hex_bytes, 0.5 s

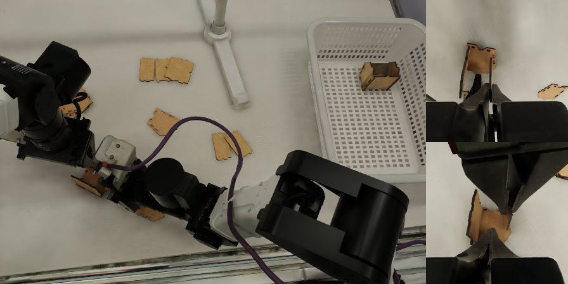R -143 686 190, -90 30 33, 34 0 94, 0. L -167 656 217, -3 100 0, 18 1 98, 2. Camera 719, 8 93 37, 100 -9 0

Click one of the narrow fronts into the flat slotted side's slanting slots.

7CF8037FC8037E1808FFF7FA7FB803800800800FFF
